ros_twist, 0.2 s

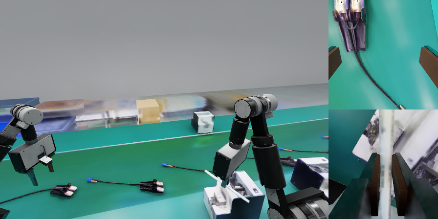R 556 -210 188, 9 4 -99, 65 -76 3, 9. L 648 524 146, 0 0 -100, -99 17 0, 70. Base. Camera 117 -1 626, 94 1 -34, 0 -100 -2

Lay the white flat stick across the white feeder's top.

right_twist: {linear: {x: 0.059, y: -0.083, z: 0.001}, angular: {x: -0.09, y: 0.03, z: 0.16}}
right_gripper: {position: 0.003}
left_twist: {linear: {x: 0.000, y: 0.000, z: 0.000}, angular: {x: 0.00, y: 0.00, z: 0.00}}
left_gripper: {position: 0.069}
cmd_vel: {linear: {x: 0.000, y: 0.000}, angular: {z: 0.00}}
